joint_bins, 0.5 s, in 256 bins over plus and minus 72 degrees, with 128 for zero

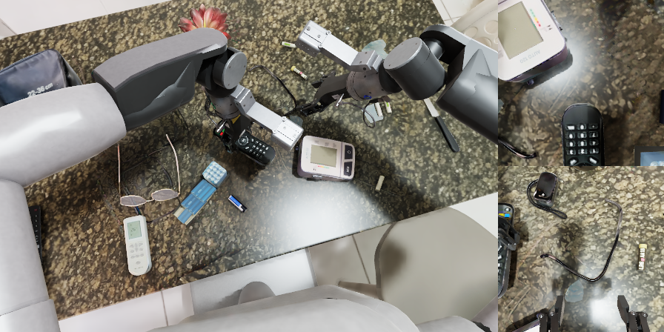R joints 63 69 -73 -108 68 53 12, 452 -203 111, 35 36 -86, 71 -71 0, 62. L joints -92 9 114 -74 -25 10 -66, 405 -38 53, -13 -11 -99, -68 73 0, 48. Camera 146 3 748, 27 -6 -96, -21 -98 0

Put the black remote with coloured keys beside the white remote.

128 128 128 128 128 128 128 223 119 140 128 112 128 124 124 98
